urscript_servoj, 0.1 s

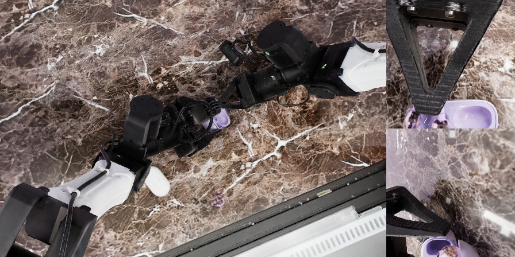R joints 45 113 53 13 -33 52, 279 -39 35, 9 79 -60, 7 -61 -79, 3. L joints -46 120 50 34 33 24, 262 1 20, 9 -86 -50, -100 -9 -3, 65. Camera 124 88 753, 17 -7 -98, -38 -93 0
servoj([0.7815, 1.9704, 0.9230, 0.2348, -0.5796, 0.9067]) # right
rq_move(247) # right
servoj([-0.7943, 2.0986, 0.8781, 0.5892, 0.5746, 0.4147]) # left
rq_move(82) # left

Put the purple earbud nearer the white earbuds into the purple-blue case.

servoj([0.7717, 1.9431, 0.9197, 0.2190, -0.5873, 0.8990]) # right
rq_move(253) # right
servoj([-0.7943, 2.0986, 0.8781, 0.5895, 0.5770, 0.4147]) # left
rq_move(94) # left
